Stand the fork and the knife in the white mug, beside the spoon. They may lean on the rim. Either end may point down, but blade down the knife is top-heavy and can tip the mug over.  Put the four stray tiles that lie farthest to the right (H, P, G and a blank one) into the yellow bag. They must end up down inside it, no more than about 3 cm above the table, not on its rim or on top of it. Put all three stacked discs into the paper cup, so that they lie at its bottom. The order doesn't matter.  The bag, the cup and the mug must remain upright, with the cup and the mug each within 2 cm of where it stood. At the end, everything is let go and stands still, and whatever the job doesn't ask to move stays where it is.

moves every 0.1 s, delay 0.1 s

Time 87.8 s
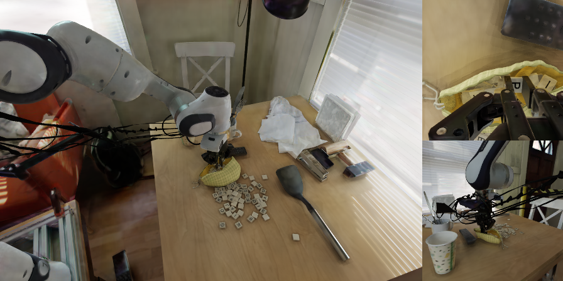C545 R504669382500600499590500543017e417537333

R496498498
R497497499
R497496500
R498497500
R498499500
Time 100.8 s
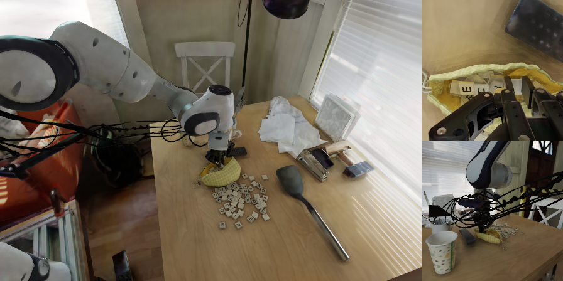C545 R506669383500600499578501562017e422537330

R501484500500499500510
R502469500
R500444494500499500540
R500425488500500500540
R497424482499500499540
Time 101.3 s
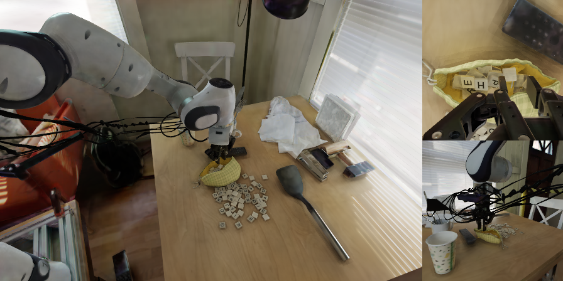C545 R507658383499600499577501564040e420532327

R493432480499501499540
R491458484499501499539
R492481490499501499530
R495498494498501499520
R498505496497501499510
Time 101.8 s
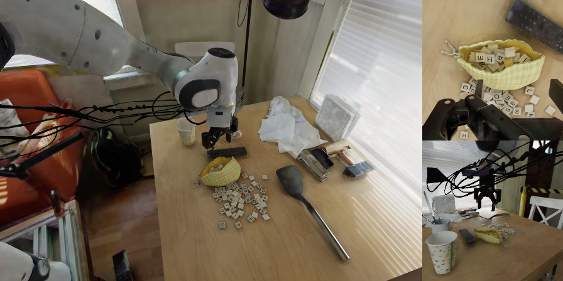C545 R506639379499600501577500564083e415522318

R500505498497501498500
R502503499498501498500
R504502501
R505502501
R505502501
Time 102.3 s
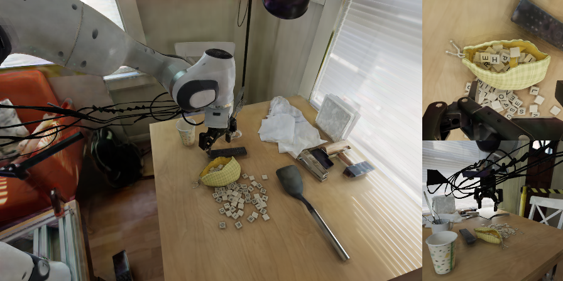C545 R504640378499600499577501564089e414522319

R505502501
R504502502
R504501502
R504500502
R503500502
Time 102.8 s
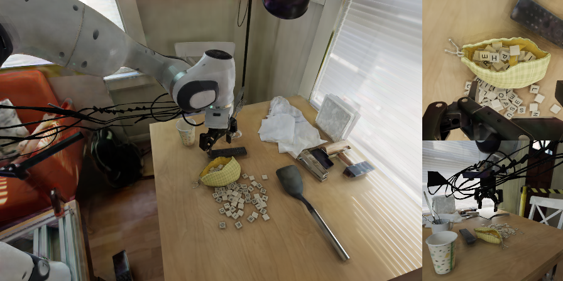C545 R505641378500600499577501563089e414522319

R502499502
R501499502
hold
hold
hold
